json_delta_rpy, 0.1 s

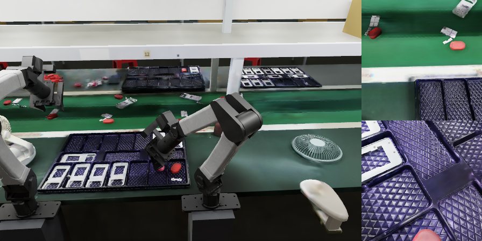R 187 -130 26, 34 55 -76, 87 -50 3, 44. L 338 302 217, 74 -3 -67, -3 -100 1, 73. Camera -635 -169 677, 88 -5 -48, -6 -100 0

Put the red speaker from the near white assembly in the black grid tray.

{"right": {"position": {"x": 0.3, "y": -0.2, "z": -0.1}, "grip": 0.00}}
